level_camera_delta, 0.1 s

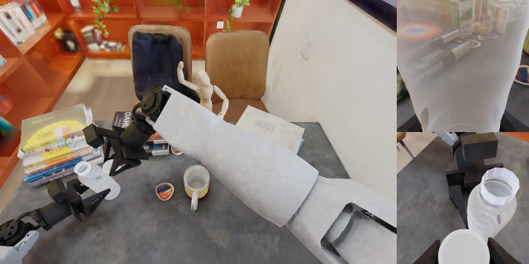R -220 418 199, -66 62 -43, -54 1 84, 39. L -293 537 193, 72 18 67, 68 1 -73, 56. Camera 606, 1 80 60, 100 -1 0

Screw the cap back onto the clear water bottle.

R479458523500491501461 L500500500500500500460
